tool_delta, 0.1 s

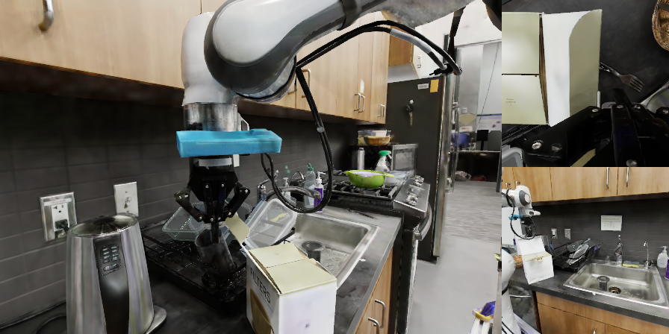R -65 168 399, 0 100 -1, -94 0 -35, 0. Camera 401, 0 12 99, 100 2 0

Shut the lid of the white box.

R500441490501500498501
